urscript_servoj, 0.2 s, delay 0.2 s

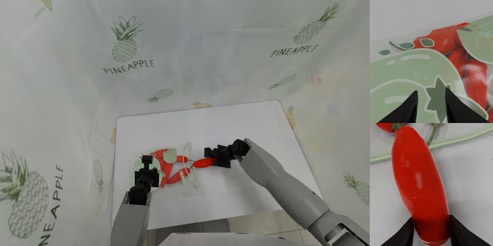R joints -6 -27 39 81 26 -18 56, 425 -87 46, 1 45 -89, 100 -5 -1, 39. L joints -30 5 -3 -102 2 32 0, 372 212 81, 64 -4 -76, -8 -100 -1, 31. Torso joints -90. Base. Camera 162 58 939, 47 0 -88, 0 -100 0
servoj([-0.0981, -0.4798, 0.6725, 1.4193, 0.4471, -0.3133, 0.9769]) # right
rq_move(145) # right
servoj([-0.5167, 0.0872, -0.0524, -1.7767, 0.0392, 0.5546, 0.0031]) # left
rq_move(168) # left
set_torso([-0.090])
set_base([0.000, 0.000, 0.0000])

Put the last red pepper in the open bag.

servoj([-0.1461, -0.3693, 0.7382, 1.3867, 0.4964, -0.3882, 0.9557]) # right
rq_move(255) # right
servoj([-0.5160, 0.0933, -0.0525, -1.7771, 0.0418, 0.5863, 0.0113]) # left
